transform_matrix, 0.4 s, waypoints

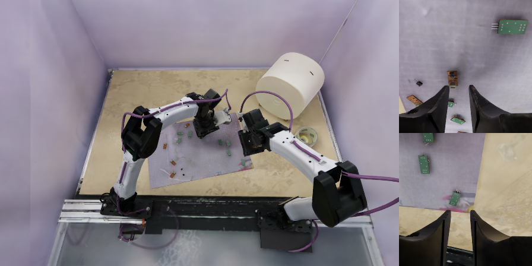R 248 -166 80, 34 15 -93, 35 -94 -3, 25. L 346 35 30, 9 -20 -98, -94 -35 -1, 26. Camera -139 -23 915, 48 7 -87, 8 -100 -3
right matrix: 0.875 0.349 0.336 0.248 0.315 -0.937 0.154 -0.166 0.368 -0.029 -0.929 0.080; gripper: 0.025
left matrix: 0.339 -0.937 0.086 0.346 -0.916 -0.349 -0.196 0.035 0.214 -0.013 -0.977 0.030; gripper: 0.026

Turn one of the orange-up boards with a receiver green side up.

right matrix: 0.875 0.349 0.337 0.248 0.314 -0.937 0.154 -0.166 0.369 -0.029 -0.929 0.080; gripper: 0.026
left matrix: 0.348 -0.933 0.087 0.350 -0.911 -0.359 -0.203 0.041 0.221 -0.009 -0.975 0.021
